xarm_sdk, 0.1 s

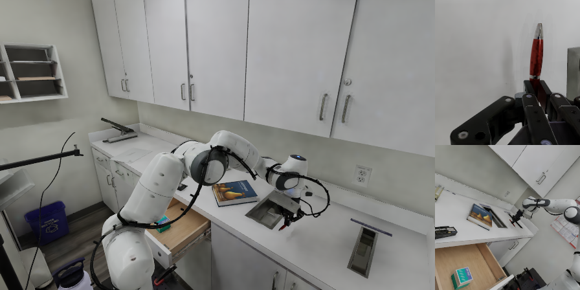R 650 -240 60, 0 1 -100, 15 99 1, 12. Camera -184 -505 755, 72 61 -35, 65 -76 0
arm.set_servo_cartesian([650.0, -240.3, 60.0, 179.2, -0.2, 171.6])
arm.set_gripper_position(119)

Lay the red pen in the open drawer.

arm.set_servo_cartesian([647.8, -242.2, 59.0, 179.8, -0.3, 171.6])
arm.set_gripper_position(1)
